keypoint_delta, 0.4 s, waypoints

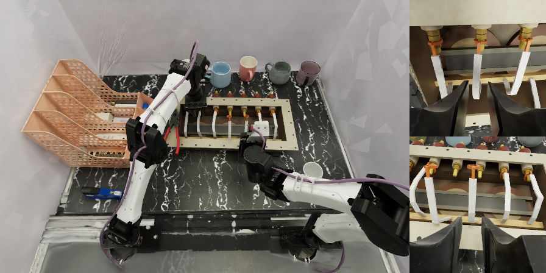R 140 696 410, 0 17 99, 100 -2 1, 26. L -42 721 537, 10 96 27, 99 -9 -4, 22. Camera 847, -2 86 51, 100 2 0

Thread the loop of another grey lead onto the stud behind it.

R499510509497484502506483502 L501498502505500500496501499
